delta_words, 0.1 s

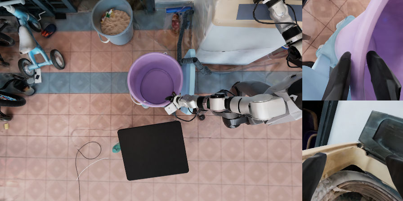R 406 797 556, -53 -16 83, 83 -31 47, 83. L 43 1114 57, -51 86 6, -56 -38 74, 22. Camera 1704, -6 100 5, 100 6 0

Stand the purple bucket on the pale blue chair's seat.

R right 0 L right 7 down 6 near 1 tipnear 1 tipright 2 close 22
